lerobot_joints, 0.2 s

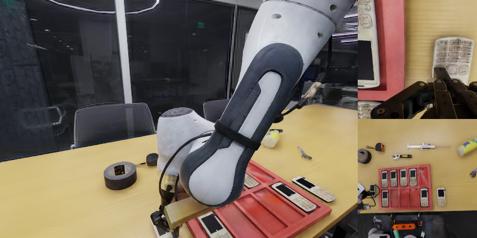R joints 27 21 10 -137 -14 158 47, 393 316 28, 0 1 -100, -3 100 1, 0. Camera 67 458 473, 86 -40 -31, -42 -91 0
{"j1.pos": 26.7, "j2.pos": 21.0, "j3.pos": 10.1, "j4.pos": -136.6, "j5.pos": -13.6, "j6.pos": 157.8, "j7.pos": 46.6, "grip.pos": 0}

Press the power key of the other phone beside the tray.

{"j1.pos": 20.6, "j2.pos": 10.7, "j3.pos": 11.5, "j4.pos": -145.1, "j5.pos": -9.2, "j6.pos": 155.9, "j7.pos": 38.6, "grip.pos": 0}
